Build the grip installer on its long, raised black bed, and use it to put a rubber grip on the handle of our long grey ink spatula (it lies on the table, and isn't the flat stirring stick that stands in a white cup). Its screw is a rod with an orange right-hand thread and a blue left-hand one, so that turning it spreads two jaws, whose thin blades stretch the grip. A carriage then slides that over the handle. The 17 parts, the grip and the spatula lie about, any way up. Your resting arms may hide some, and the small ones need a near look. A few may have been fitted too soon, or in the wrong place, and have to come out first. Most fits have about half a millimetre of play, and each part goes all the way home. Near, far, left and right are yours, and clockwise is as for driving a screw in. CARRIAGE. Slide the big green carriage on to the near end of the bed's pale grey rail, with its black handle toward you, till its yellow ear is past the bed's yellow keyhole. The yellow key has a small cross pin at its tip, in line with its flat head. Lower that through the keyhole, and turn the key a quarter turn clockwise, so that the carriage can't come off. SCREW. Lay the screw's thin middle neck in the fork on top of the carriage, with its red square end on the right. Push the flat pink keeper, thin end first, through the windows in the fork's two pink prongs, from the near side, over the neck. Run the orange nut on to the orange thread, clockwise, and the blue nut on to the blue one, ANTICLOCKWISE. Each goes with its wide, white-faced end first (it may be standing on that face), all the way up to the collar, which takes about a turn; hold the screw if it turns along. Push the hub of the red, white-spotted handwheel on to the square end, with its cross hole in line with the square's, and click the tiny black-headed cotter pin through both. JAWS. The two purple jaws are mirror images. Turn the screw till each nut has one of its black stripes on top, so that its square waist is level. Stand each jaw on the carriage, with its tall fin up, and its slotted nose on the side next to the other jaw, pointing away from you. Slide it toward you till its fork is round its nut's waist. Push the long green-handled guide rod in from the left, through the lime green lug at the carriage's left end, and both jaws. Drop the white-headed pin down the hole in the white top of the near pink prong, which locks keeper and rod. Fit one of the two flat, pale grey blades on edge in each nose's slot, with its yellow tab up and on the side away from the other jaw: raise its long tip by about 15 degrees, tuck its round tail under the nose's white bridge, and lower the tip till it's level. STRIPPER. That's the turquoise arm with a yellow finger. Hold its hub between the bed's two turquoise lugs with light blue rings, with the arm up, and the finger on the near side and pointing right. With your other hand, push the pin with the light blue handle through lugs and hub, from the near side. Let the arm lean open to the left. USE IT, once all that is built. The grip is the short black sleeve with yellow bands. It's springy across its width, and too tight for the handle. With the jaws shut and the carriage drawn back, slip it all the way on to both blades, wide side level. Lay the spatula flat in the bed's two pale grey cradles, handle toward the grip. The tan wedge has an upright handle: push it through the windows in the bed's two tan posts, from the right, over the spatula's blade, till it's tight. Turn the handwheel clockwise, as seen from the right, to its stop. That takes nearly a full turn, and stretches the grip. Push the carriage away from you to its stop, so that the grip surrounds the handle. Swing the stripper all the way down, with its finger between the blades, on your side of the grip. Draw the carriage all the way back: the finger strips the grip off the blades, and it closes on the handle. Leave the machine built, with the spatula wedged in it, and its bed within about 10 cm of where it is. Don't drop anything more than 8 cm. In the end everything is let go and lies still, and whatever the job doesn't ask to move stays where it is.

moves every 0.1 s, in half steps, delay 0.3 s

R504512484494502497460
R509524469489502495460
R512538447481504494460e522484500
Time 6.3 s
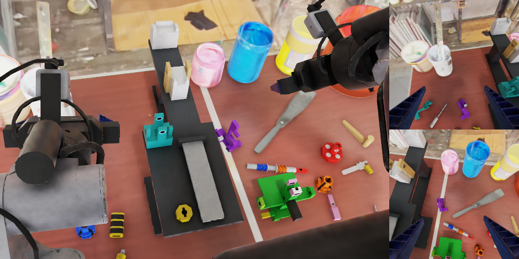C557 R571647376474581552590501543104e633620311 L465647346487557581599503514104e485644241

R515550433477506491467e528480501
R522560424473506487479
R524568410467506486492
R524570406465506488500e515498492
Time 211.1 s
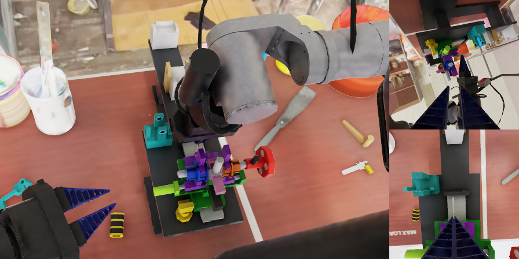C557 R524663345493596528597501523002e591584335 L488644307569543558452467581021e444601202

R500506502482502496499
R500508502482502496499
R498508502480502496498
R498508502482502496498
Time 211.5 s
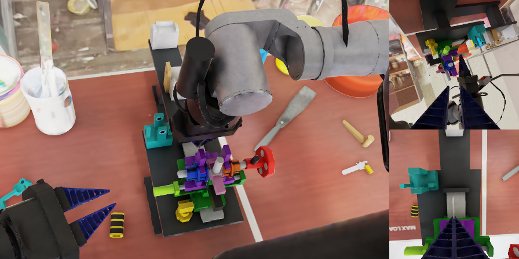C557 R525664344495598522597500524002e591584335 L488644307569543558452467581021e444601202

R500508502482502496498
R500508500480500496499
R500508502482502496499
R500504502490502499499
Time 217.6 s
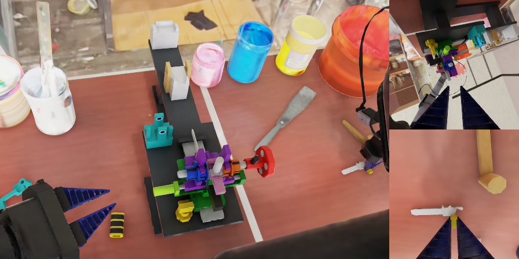C557 R646715364500600500592500538010e644604316 L488644307569543558452467581021e444601202

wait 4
R500476500 L510496505505508507495
R502454500 L519490510513514513495
R479434494498508504490 L532482518522524522500
R449424484493518507490 L542478521527530529500
R418414475488526515490 L550470526535536534500
R403410467486534519490 L555466528538540536500
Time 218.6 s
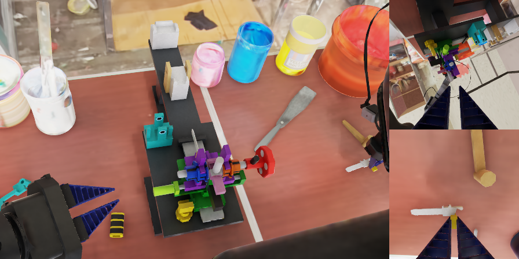C557 R646709363500600499593501536011e648599315 L490643308570545556460459582017e442601205

R399410467484536518490 L557466530538542538500
R399410467484534516490 L557466530540542539500
R397412467484534516490 L557464528540544539500
R393416462484536518490 L559466529538544538500
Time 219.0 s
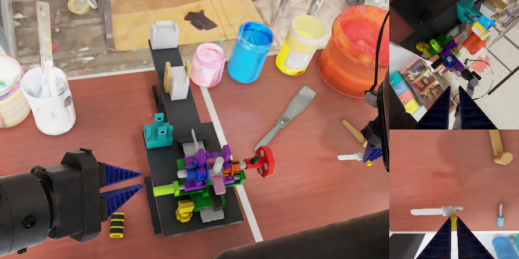C557 R629692357488599491598513513011e653589314 L500637314571550549496433575017e437600216

R392422460484536518490e513482487 L559466529540542539500
R390426460486536517490e511486487 L557466526540544539500e499498600
R386430457486536519490 L554468524536540536500e505500597
R386432457484534518490 L552468526533536532500
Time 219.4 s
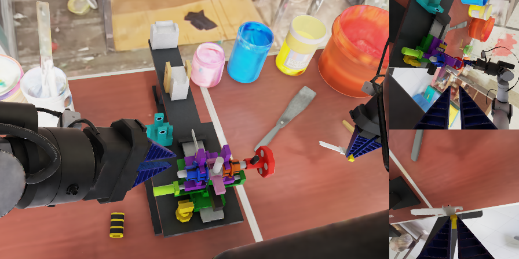C557 R607674349472595484595525482011e656582313 L511631320570558542537420548017e432598234

R388434456484534516490 L542476519527530525500
R386432457486536519490 L532480516522524521500
R386432455486536519490 L523488511514516516500
R388432456484536518490 L517488508511510509500
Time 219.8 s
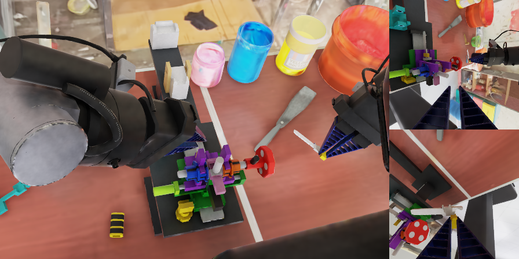C557 R584660340456588483582532452011e658579311 L521625325565565539566426514017e433597252

R386432455484534518490 L508496503506506505500
R386434455486534517490 L504498500
R394438454488530517490
R406442456488526515490e479514522
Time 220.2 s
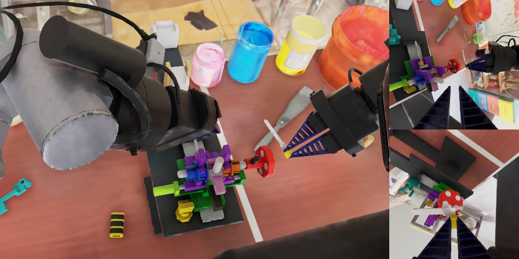C557 R560646332440579488559534426011e658576310 L525623327563567539573432500017e435595260

R425452466491522513490e479518524
R437454473493516511490
R458470481495510508490
R471480485499506506490
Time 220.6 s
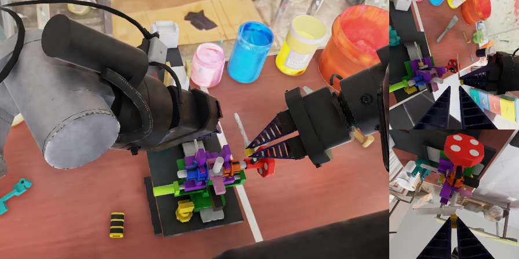C557 R539634324430572497535530411011e655577314 L525623327563568539574432499017e435595261

R487490493
R496496496
hold
hold
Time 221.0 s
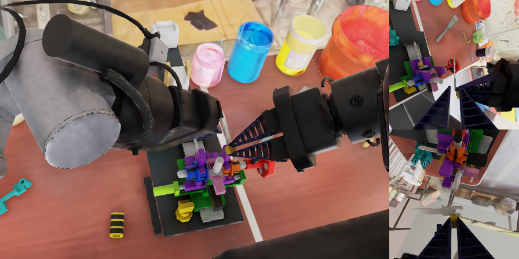C557 R531629321427568500526529408011e652579317 L526623327563568539574432499017e435595261

L505506507
L511514511
L515518510
L517518510
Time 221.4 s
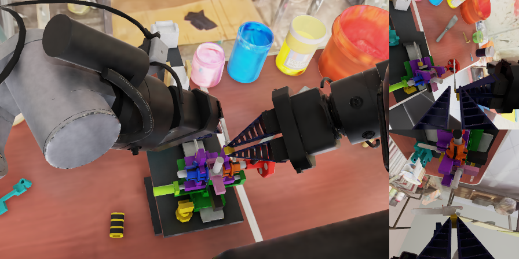C557 R531628321426568500526529408011e652579317 L526623327563568539574432499017e435596261

L517514508
L515512508
L510508505
L506504503
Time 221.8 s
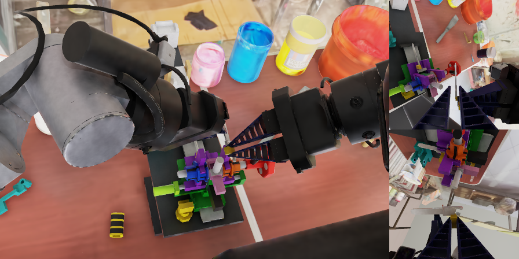C557 R531628321426568500526529408011e652579317 L528626329562568539574433499017e437598264

L504502502
hold
hold
hold
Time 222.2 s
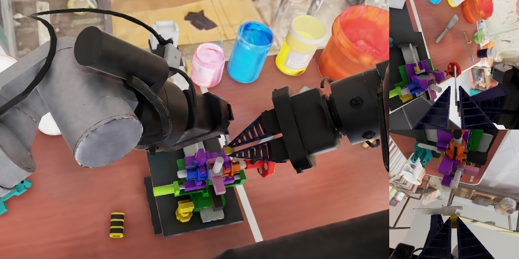C557 R531628321426568500526529408011e652579317 L530628330562568539574433499017e438600265

hold
L500498500500500500484
L500498500500500502484
hold
hold
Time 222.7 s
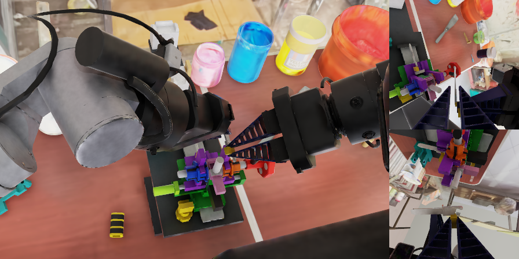C557 R531628321426568500526529408011e652579317 L531628330563568539574432499011e438600266

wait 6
R500500500500500500514
R500500500500500500512
R500500500500500500509
hold
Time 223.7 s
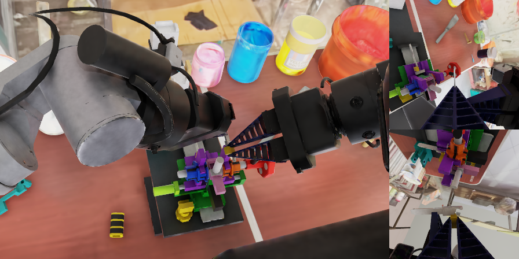C557 R531628321426568500526529408011e652579317 L531628330562568539574433499002e438599266

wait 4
R506494499
R512488499
R522476500
R528470501
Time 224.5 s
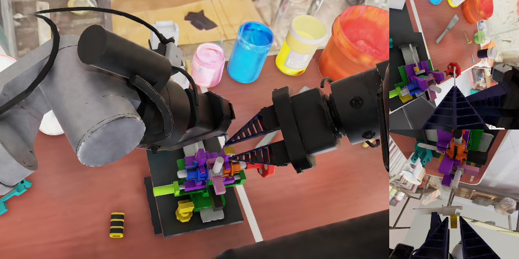C557 R531628321426568500526529408021e652578317 L531628330562568539574433499002e438599266

R545478513500504498500 L498510516497498508499
R562488523500506496500 L495520530496496518499
R580502537499508494500 L490520553493492529499
R591514550499512494500 L488516571490490537499
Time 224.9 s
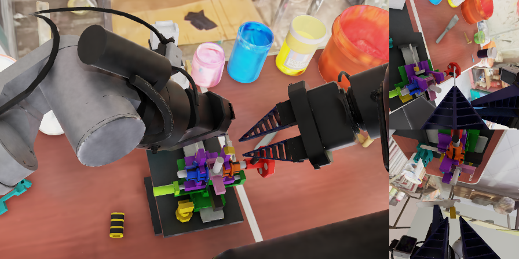C557 R537624321427568500526529408021e656571312 L530629331561569539575434500002e439599268

R589518552499512494500 L490534571489490545499
R584516545499512492500 L487560563486488551499
R566512537499510494500 L492576535487488549499
R555512532500508496500 L494582515487488545499
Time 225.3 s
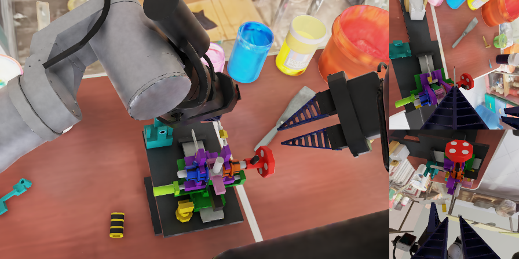C557 R553624327429571503523527407021e663558300 L528634342541583537588453508002e448594283

R538510520500506496500 L496572504488492537499
R527506515 L494558503493494529499
R513502507 L496538504496494520499
R505502507 L498528500496496514499
